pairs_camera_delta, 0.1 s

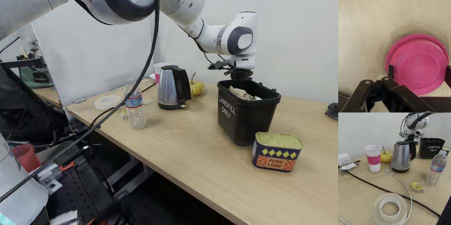R 302 -47 748, 8 86 51, 84 -34 43, 73. Camera 356, -6 -88 -47

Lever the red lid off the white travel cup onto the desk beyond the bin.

position x=+7 y=+1 z=+3 rotation rx=+0.0 ry=+0.9 rz=-1.2 grip=-40
